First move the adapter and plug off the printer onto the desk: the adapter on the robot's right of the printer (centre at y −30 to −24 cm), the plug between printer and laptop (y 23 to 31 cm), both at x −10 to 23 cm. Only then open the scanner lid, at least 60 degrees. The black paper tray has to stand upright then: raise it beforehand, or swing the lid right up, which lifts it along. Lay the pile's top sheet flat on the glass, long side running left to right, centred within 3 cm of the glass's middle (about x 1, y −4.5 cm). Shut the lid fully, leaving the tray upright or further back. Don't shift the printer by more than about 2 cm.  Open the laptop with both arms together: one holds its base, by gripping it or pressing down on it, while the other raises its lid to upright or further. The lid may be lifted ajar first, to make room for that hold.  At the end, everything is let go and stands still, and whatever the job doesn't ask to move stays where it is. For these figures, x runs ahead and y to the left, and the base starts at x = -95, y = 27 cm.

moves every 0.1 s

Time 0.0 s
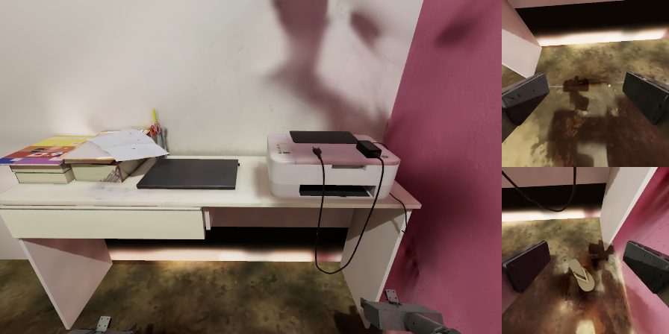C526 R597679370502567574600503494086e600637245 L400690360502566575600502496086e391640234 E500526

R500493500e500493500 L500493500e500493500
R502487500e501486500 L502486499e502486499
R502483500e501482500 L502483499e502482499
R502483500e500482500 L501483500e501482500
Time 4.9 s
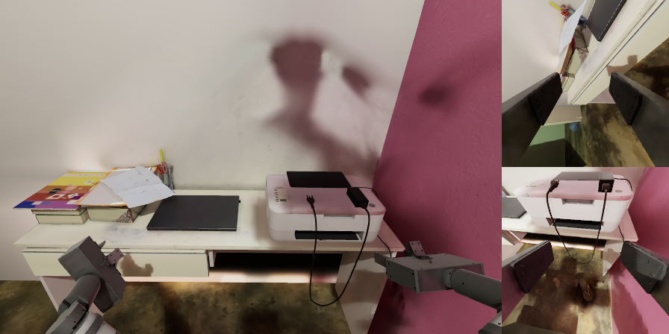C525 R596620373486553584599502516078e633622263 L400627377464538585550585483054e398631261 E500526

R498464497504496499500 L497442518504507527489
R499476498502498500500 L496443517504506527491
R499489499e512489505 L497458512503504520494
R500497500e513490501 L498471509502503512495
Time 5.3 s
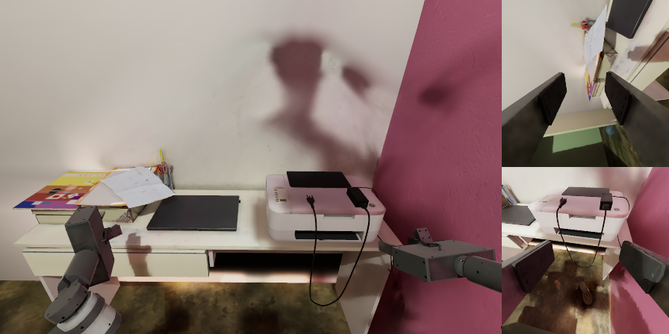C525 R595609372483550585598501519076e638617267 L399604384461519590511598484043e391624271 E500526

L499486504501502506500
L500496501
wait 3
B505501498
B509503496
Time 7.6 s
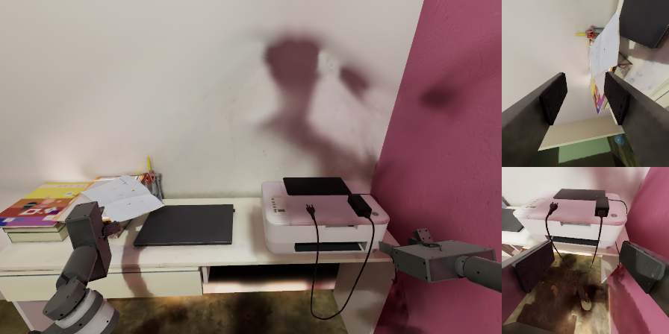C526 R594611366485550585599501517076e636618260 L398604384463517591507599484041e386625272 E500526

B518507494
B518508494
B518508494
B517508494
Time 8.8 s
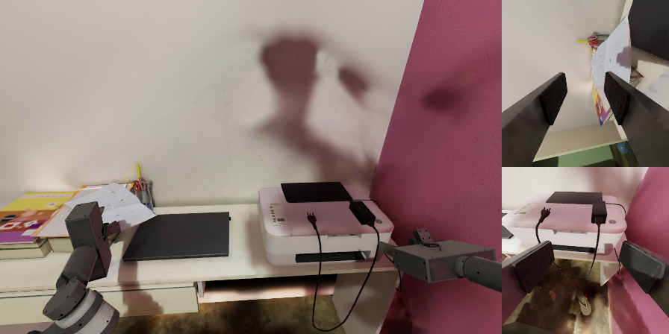C526 R594613369484550585598501518076e637620264 L397606384462517591507599484041e387628272 E500526

B518508494
B518507494
B518507494
B518507494
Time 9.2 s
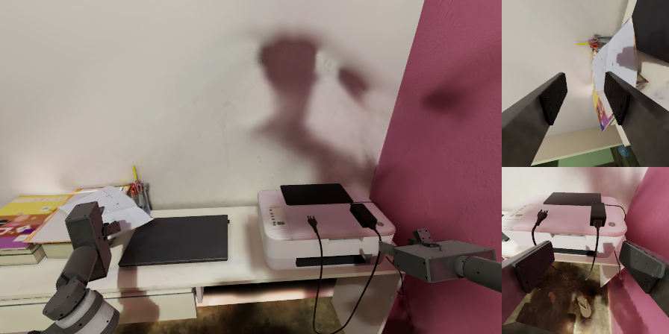C526 R592612371484550585598501518076e635619265 L395604386462517591507599484041e385626274 E500526

B518508494
B518508494
B518508494
B518507494
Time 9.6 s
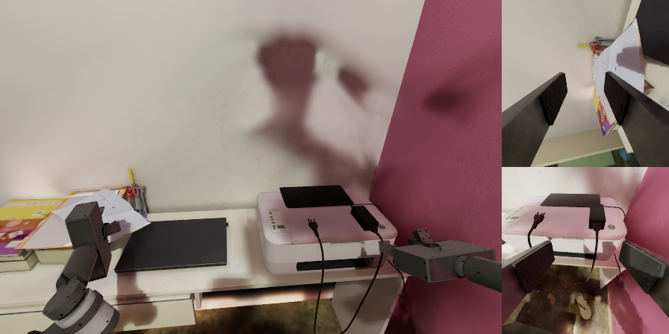C526 R594611366485550585599501517076e635618260 L397604385463517591507599484041e385625273 E500526

B517507494
B517507494
B517508495
B518508494
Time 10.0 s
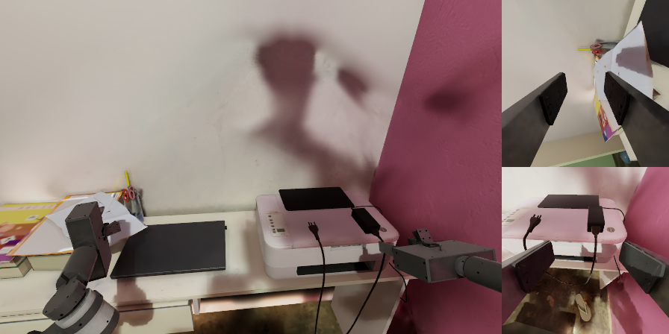C526 R592614364486550585599501516076e632621258 L395607384464517592506599484041e382628272 E500526

B518508494
B518508494
B518507494
B518507494
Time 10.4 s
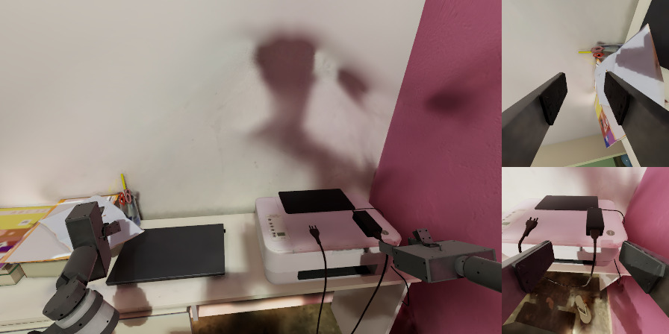C525 R595610369485550585599501517076e636617263 L398603387463517591507599484041e386624276 E500526

B518507494
B518508494
B518508494
B518508494
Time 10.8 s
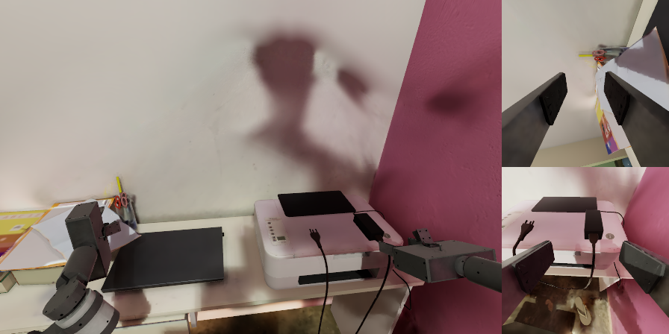C525 R595610367485550585599501517076e636617261 L398603386463517592507599484041e386624274 E500526

B518507495
B517507495
B517507494
B517508494
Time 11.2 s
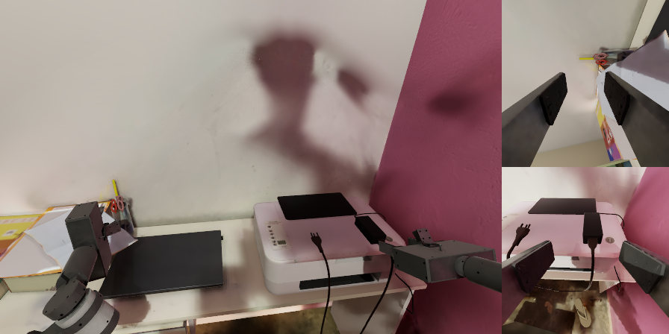C525 R593610369485550585598501517076e635618263 L397603386463517591507599484041e385625274 E500526

B518508494
B518508494
B518508494
B518507494
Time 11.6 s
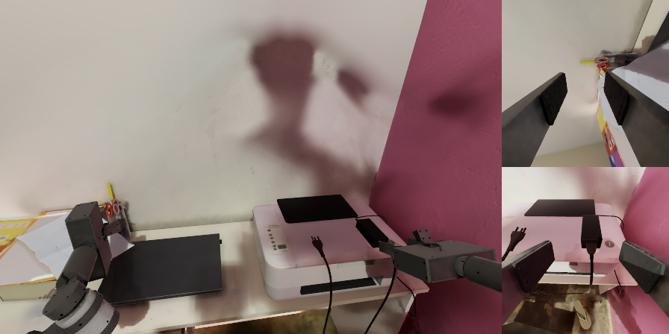C526 R592610367486550585599501516076e633617260 L396603387464517592506599484041e383624275 E500526

B518507494
B518507494
B518508494
B518508495
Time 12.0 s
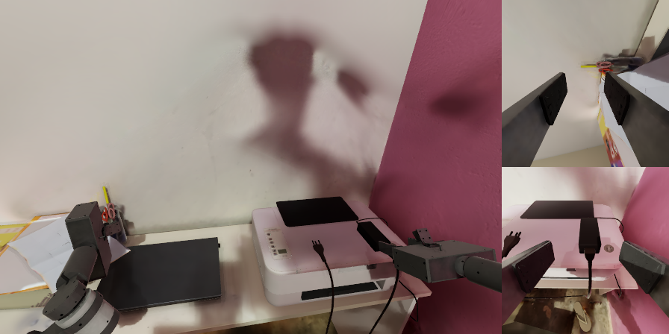C526 R593615363485550585598501517076e635622257 L396607380463517591507599484041e384629268 E500526

B517508494
B517508494
B517507494
B513506496
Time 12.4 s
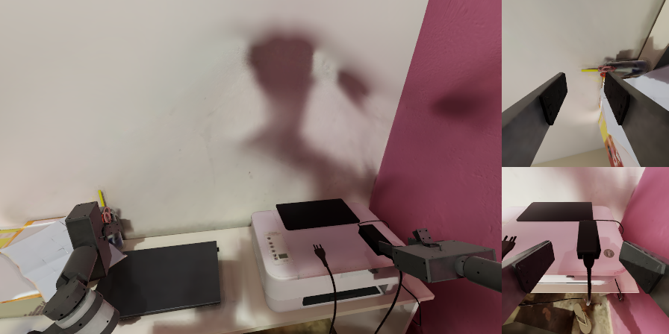C526 R597612365485550585599501517076e638619259 L400604383463517591507599484041e388626271 E500526

B508504498
hold
hold
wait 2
R500505505
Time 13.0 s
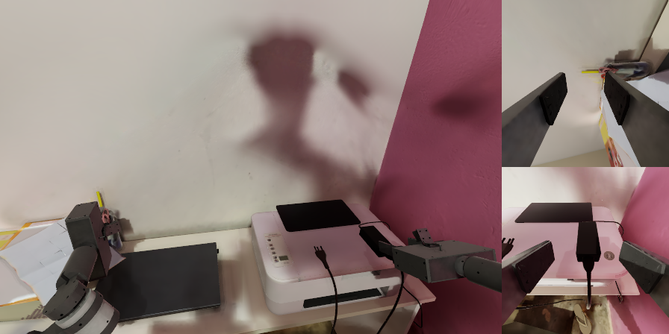C526 R595610368485550585599501516076e635617261 L398602387464517592506599484041e385624275 E500526

R500509509
R499517515
R499524521e503498499
R499521520e505495502
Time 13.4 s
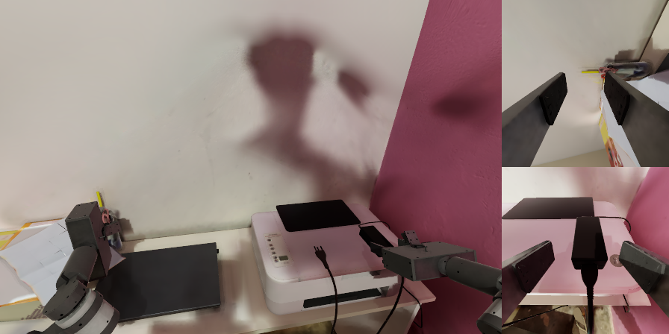C526 R594618375485550585599501517076e635617262 L398602387464517592506599484041e385624275 E500526

R498514518
R499508513
R498504508
R499502504501500499460
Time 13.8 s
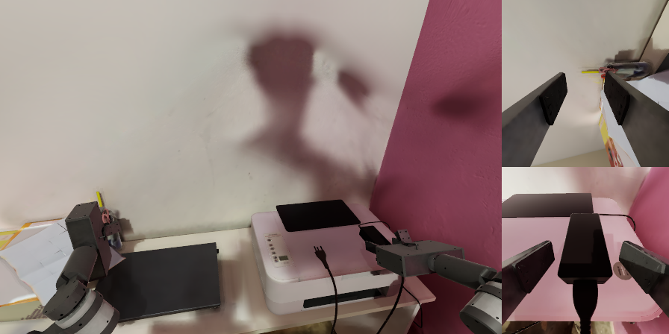C526 R594621380486550586599501516064e635616263 L398602387464517592506599484041e385624275 E500526

R500500500500500499460e506495500
R500500500500500500477e506495501
R501500500500500500486
R500500500500500500487
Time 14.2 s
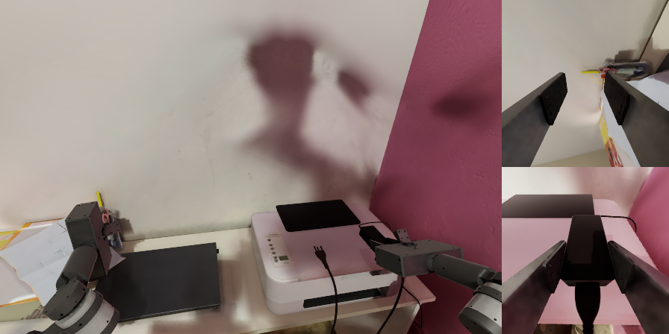C526 R593621380485549586599500517044e636615264 L398602387464517592506599484041e385624275 E500526

R500500500500500500487
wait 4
R500492500
R500485500
R514479501
R527474503
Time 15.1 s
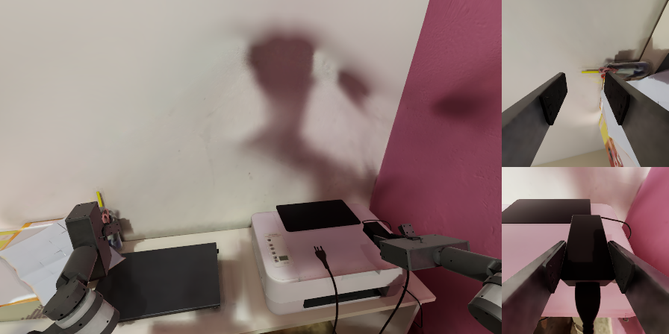C526 R595617380485551585599501517044e637613265 L398602387464517592506599484041e385624275 E500526

R543483504e531476492
R554495505e537474481
R559503505
R558508504
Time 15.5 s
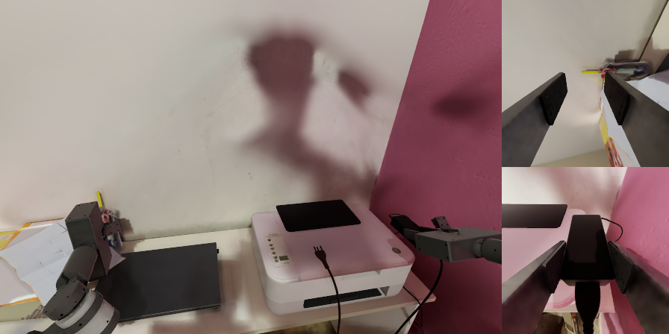C526 R620613383485550585599500517044e650604258 L398602387464517592506599484041e385624275 E500526

R538530502
R518549501e508498481
R506557500e505500485
R502558499
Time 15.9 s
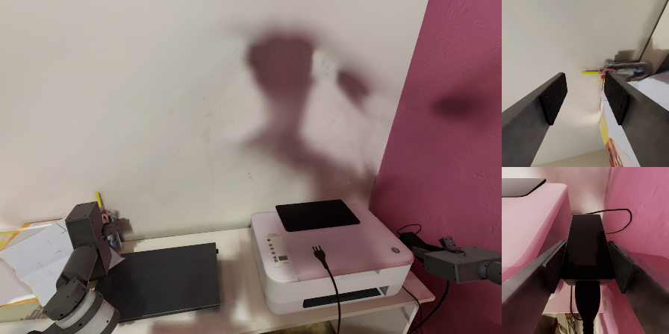C526 R628633383486550586599500516044e653604251 L398602387464517592506599484041e385624275 E500526

R500559499
R499560498
R498545499e494506500
R499530500e499499503
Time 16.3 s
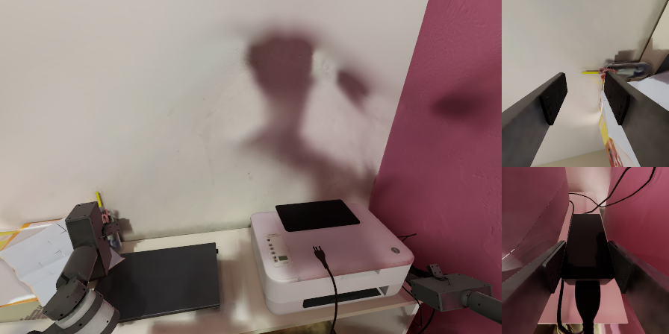C526 R627655383485550585599501516044e649609250 L398602387464517592506599484041e385624275 E500526

R500516500
R500508500
R500503500500500500517
R500500500500500500517
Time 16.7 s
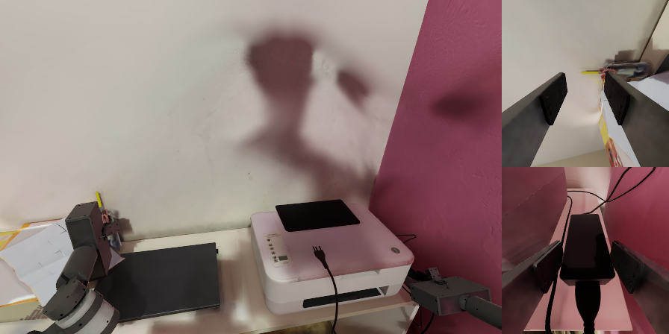C526 R628658383486550585599500516056e649609250 L398602387464517592506599484041e385624275 E500526

R500500500500500500506
hold
hold
hold
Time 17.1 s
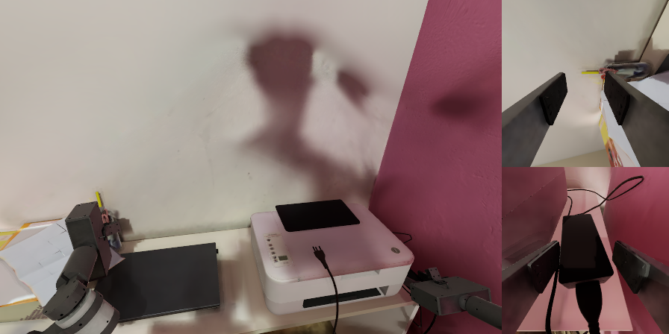C526 R628658383486550585599500516059e649609250 L398602387464517592506599484041e385624275 E500526

hold
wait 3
R500489499
R500479499
R501462498
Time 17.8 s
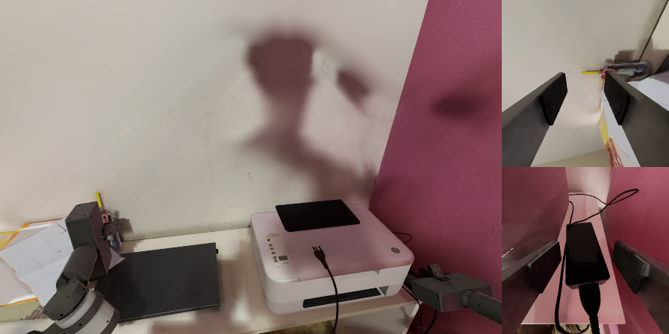C526 R627652383485550585599500516059e651606250 L398602387464517592506599484041e385624275 E500526

R501448497
R500442497e523464501
R502443497e521462502
R501439497
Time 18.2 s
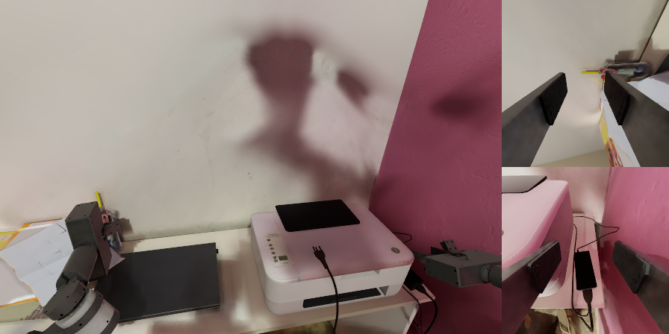C526 R628627381486550585599501516059e659594251 L398602387464517592506599484041e385624275 E500526

R499441496
R479456494
R461469491
R450485490
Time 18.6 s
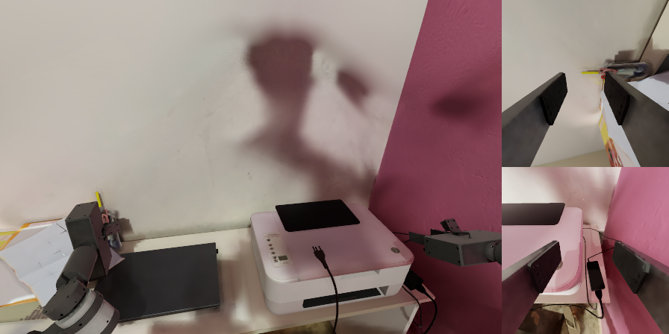C526 R617610378486550585599501516059e659591255 L398602387464517592506599484041e385624275 E500526

R444499490
R443503490
R441502490
R442502490
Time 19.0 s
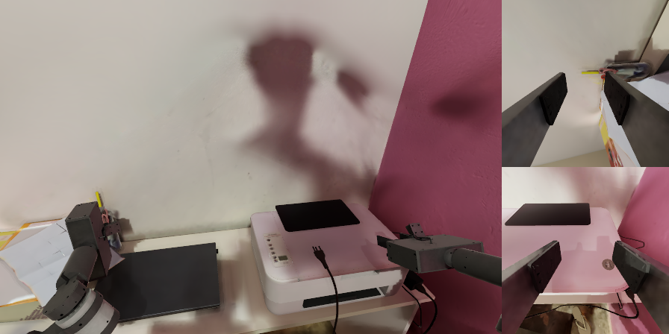C526 R592611374486550585599500516059e649599266 L398602387464517592506599484041e385624275 E500526

R441502490e461524528
R442503490e456524527
R439502489
R441501489
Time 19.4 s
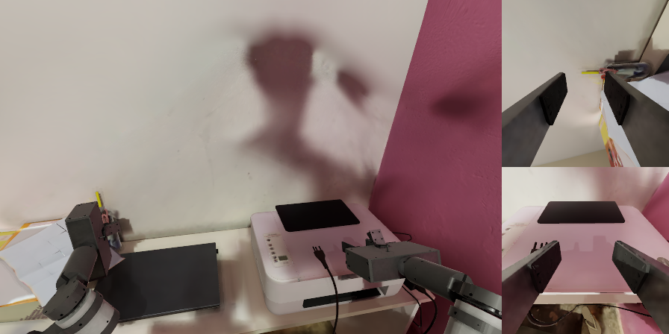C526 R567613369486550585599500516059e632607277 L398602387464517592506599484041e385624275 E500526

R443501490
R456501492e459512512
R471500494e470511504
R486500497
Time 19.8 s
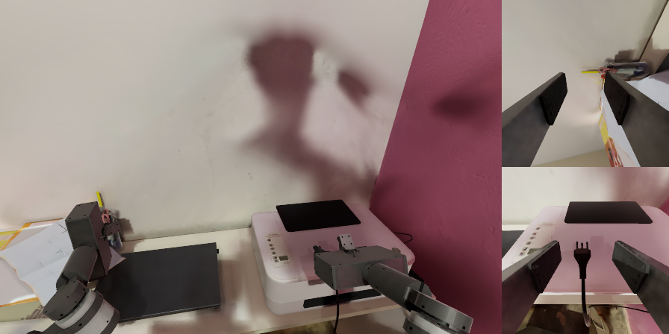C526 R552613367486550585599500516059e617610283 L398602387464517592506599484041e385624275 E500526

R496499499
hold
hold
R499504503
R498508505500498500500
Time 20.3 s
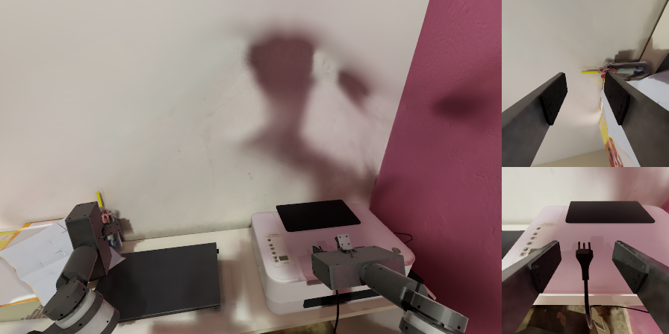C526 R550614367485550585599501517059e617611283 L398602387464517592506599484041e385624275 E500526

R498515509500497500500
R498520513500497500500
R497516513
R497511513e495504498
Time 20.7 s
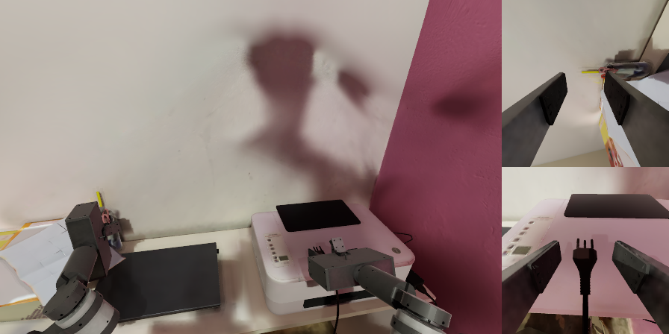C526 R549620372482550585598501520059e619611281 L398602387464517592506599484041e385624275 E500526

R498506510e495504499
R498503506
R499501502500500500460
R500500500500499500460
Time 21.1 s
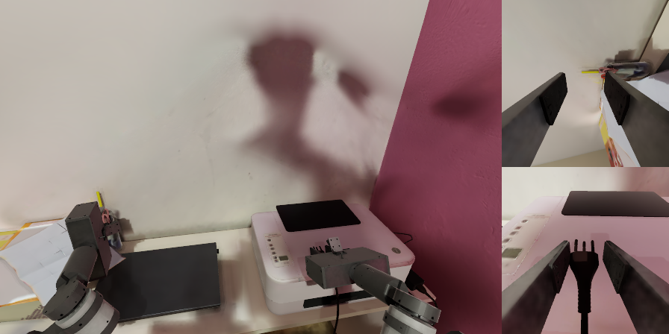C526 R549623375482550585598501520033e617612281 L398602387464517592506599484041e385624275 E500526

R500500500500499500478
R499500500500500500486
R500499500500500500486
R500499500500500500486
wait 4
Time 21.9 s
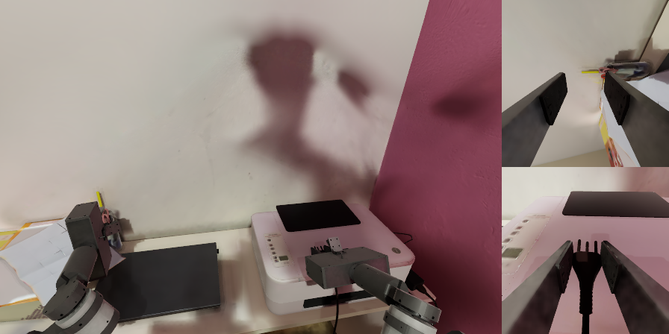C526 R549623375482550585598501521030e617612281 L398602387464517592506599484041e385624275 E500526

R500493500
R500486500
R486479497
R473474494
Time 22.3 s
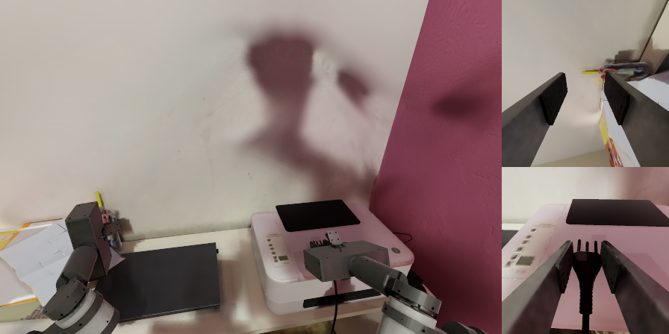C526 R546616374483550585598500520030e613610285 L398602387464517592506599484041e385624275 E500526

R458484491500501500490
R446496489
R442498488501501500490
R443499488e445497501
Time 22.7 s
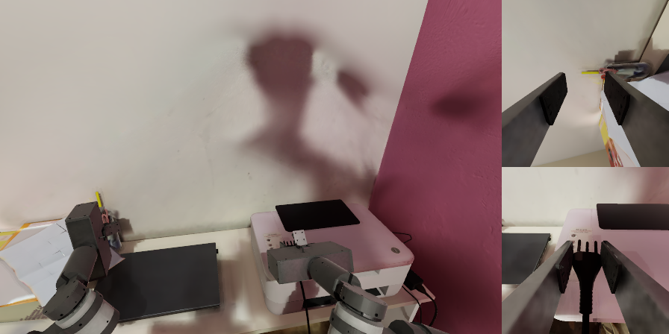C526 R523614370484550585598500519030e593607290 L398602387464517592506599484041e385624275 E500526

R441499487e445494498
R441498486500501500490
R444504487
R444508488
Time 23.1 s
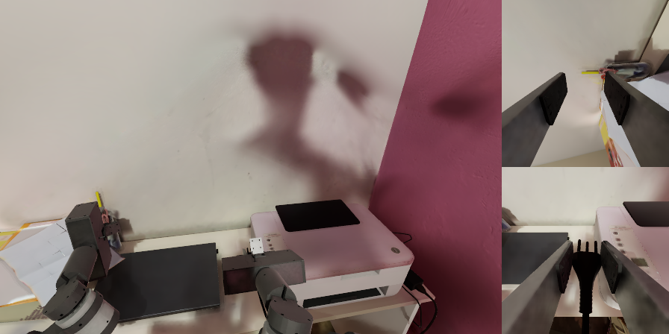C526 R499616365486551585599500517030e573604288 L398602387464517592506599484041e385624275 E500526

R463528491
R483548495
R495556499e503511493
R499556499e505509494
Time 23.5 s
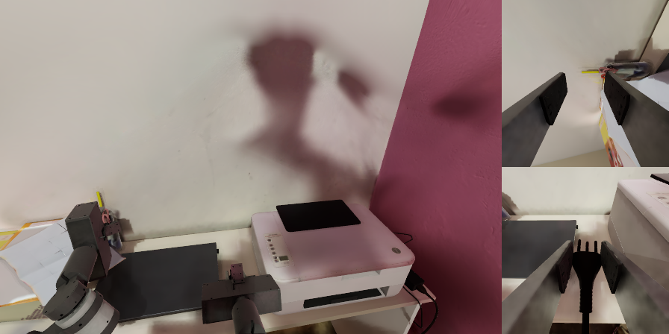C526 R491635363485550585599501517030e568607283 L398602387464517592506599484041e385624275 E500526

R501557500
R502558500
R500543499
R499528499
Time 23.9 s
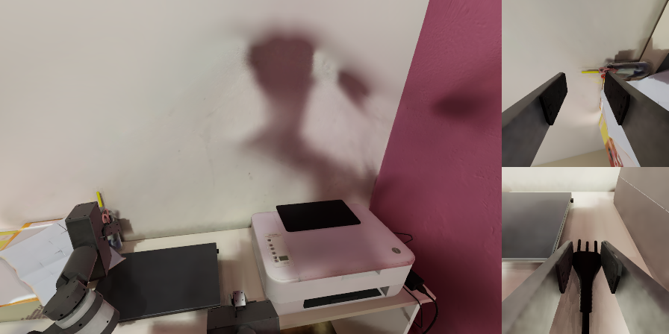C526 R492657364486550585599500517030e568611279 L398602387464517592506599484041e385624275 E500526

R501517501
R500508499e498496503
R500503499500501500517e499495505
R500500501500501500517
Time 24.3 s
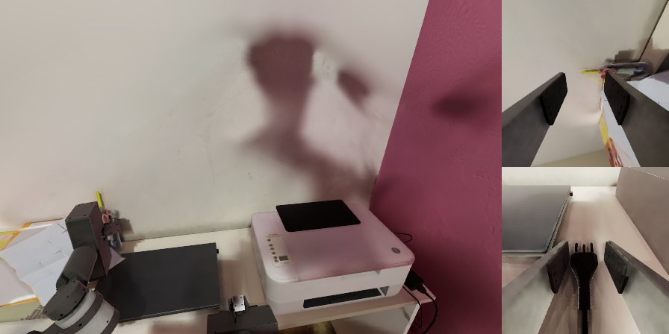C526 R491660363486550585599500516042e567611279 L398602387464517592506599484041e385624275 E500526

R499499500500500500506
hold
hold
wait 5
R501489498
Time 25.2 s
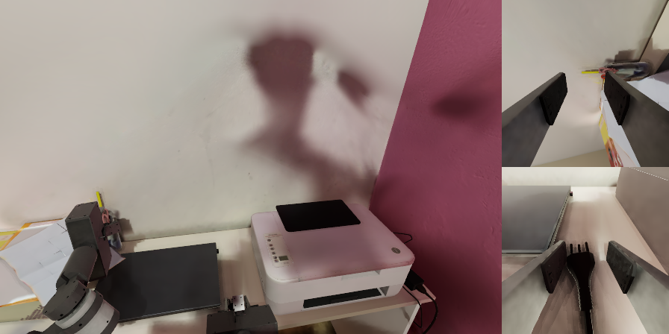C526 R491659363486550585599500516045e568611280 L398602387464517592506599484041e385624275 E500526

R501478495
R509465486500500505500
R517454477500500510500
R528461468500500517500
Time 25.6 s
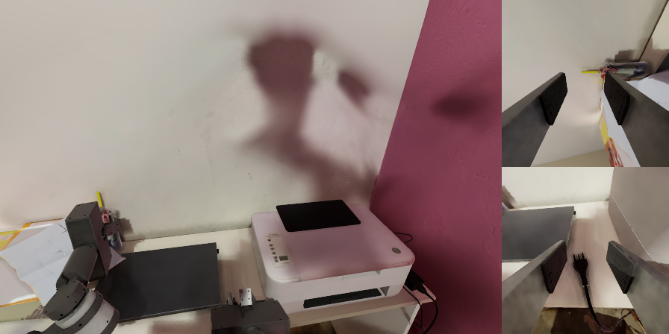C526 R496643355480548585598511517045e579613281 L398602387464517592506599484041e385624275 E500526

R537472462500500522500
R545477465500502524500
R546478467500503526500
R552482483500507526500
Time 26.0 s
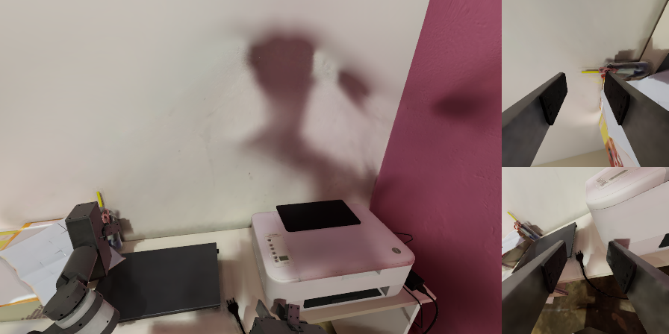C526 R515632341467537587587547513045e604623271 L398602387464517592506599484041e385624275 E500526

R555489497498510526500
R555492505498512525500
R554493509498513525500e537506456
R553493510497512525505e531504454
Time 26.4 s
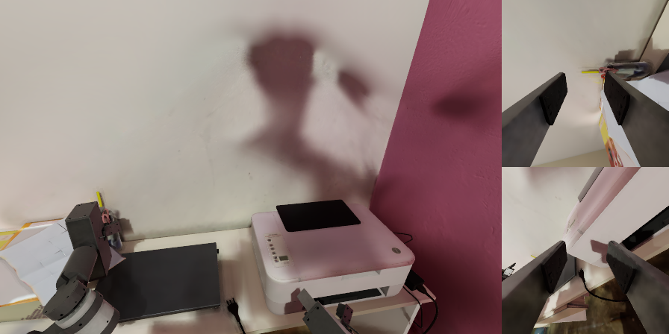C526 R537627343470526592561579497047e623626254 L398602387464517592506599484041e385624275 E500526

R553493509497512525505
R553493510497513526500
R554493512497513525500
R553494520498511523500e514496471
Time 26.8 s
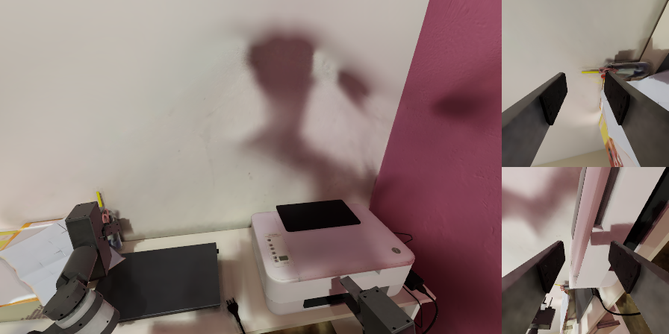C526 R561624348479520596524596485050e633624240 L398602387464517592506599484041e385624275 E500526

R552496527498510522500e509498477
R538497524499507515500
R523500518500504508500
R511499509500502504500
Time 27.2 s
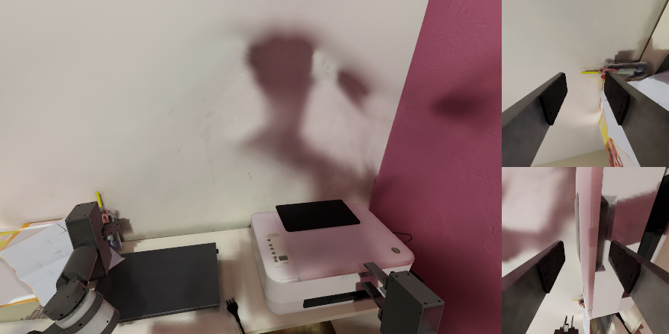C526 R575623357484517597503599483050e635624235 L398602387464517592506599484041e385624275 E500526

R503499502
hold
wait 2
R499500503
R498500507
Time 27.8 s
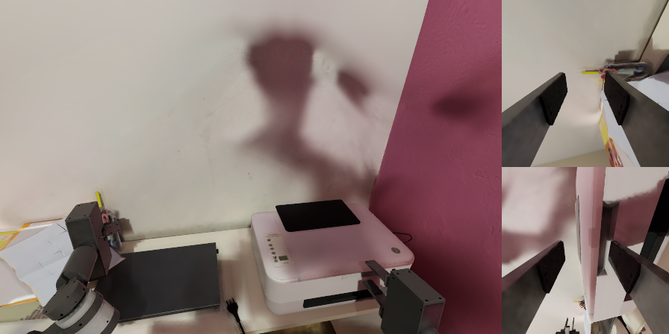C526 R576623358484517597502599483050e635624237 L398602387464517592506599484041e385624275 E500526

R497500513
R497500518
R497496516
R497492512
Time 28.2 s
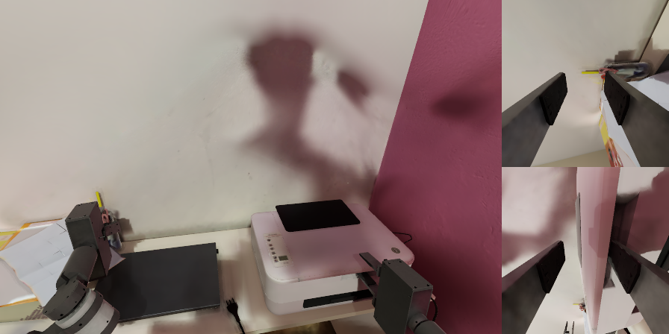C526 R575623364484517597502599483050e634624242 L398602387464517592506599484041e385624275 E500526

R499485507
R500478504
R499473506e497499513
R498470508e495499516
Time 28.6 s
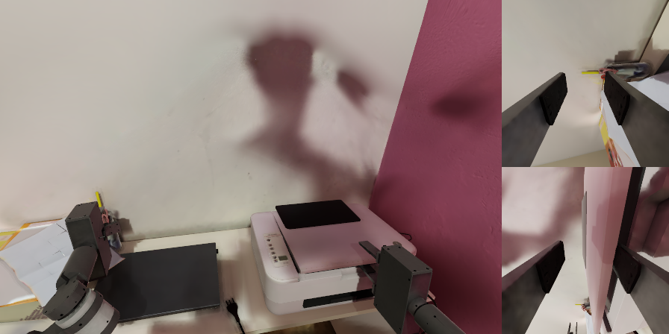C526 R574614367484518597503598482051e633623249 L398602387464517592506599484041e385624275 E500526

R497463512502500501500
R497456516
R497452520502500500500
R496452523503500501500
